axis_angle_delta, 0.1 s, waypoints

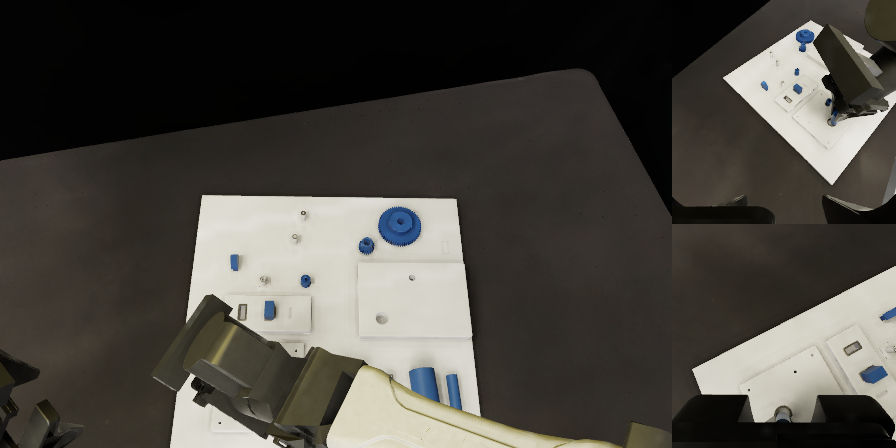R 278 64 53, 36 39 -85, 73 -68 0, 13. L 298 252 170, 38 -62 -69, -86 -52 0, 74. Camera 141 20 744, 44 -14 -89, -25 -97 3

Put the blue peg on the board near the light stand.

right position: 0.0 0.0 -0.1; rotation: -0.05 -0.28 0.96 0.2; gripper: 0.0
left position: 0.0 0.0 0.1; rotation: 0.15 0.61 0.77 0.4
